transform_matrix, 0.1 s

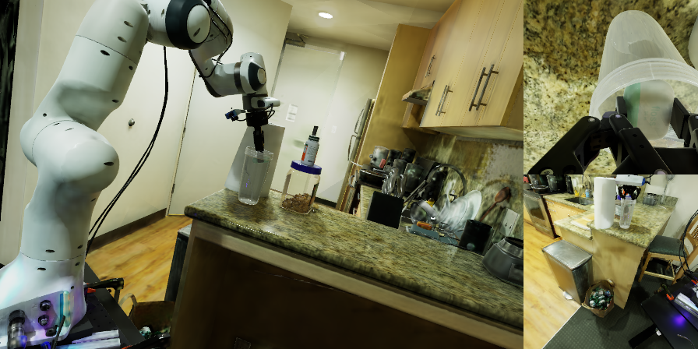R 656 141 164, 23 -24 -94, 72 69 0, 44. Camera -208 -671 346, 72 66 -20, 69 -69 23
matrix: -0.651 0.724 0.229 0.656 0.683 0.690 -0.238 0.141 -0.330 0.002 -0.944 0.164; gripper: 0.044

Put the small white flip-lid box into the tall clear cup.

matrix: -0.652 0.724 0.224 0.652 0.683 0.690 -0.240 0.139 -0.329 -0.003 -0.944 0.162; gripper: 0.005
